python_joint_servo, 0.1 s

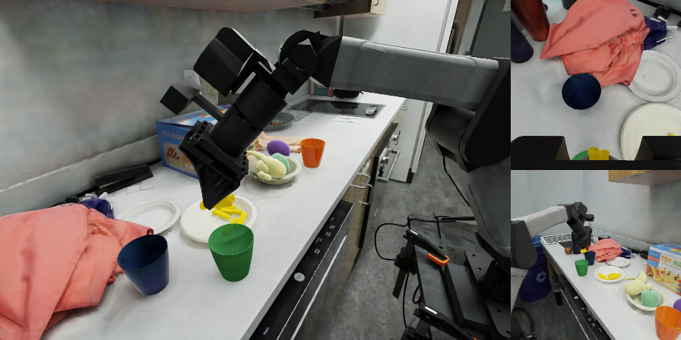R joints 20 123 134 -57 -3 -2, 498 189 150, 64 29 -72, 40 -92 -1, 20. Camera 288 473 374, 37 -81 -45, -92 -39 -5
arm.servo_j([0.352, 2.149, 2.341, -0.991, -0.048, -0.037])
arm.gripper.move(0.020)

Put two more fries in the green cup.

arm.servo_j([0.384, 2.121, 2.269, -1.024, -0.007, 0.002])
arm.gripper.move(0.009)
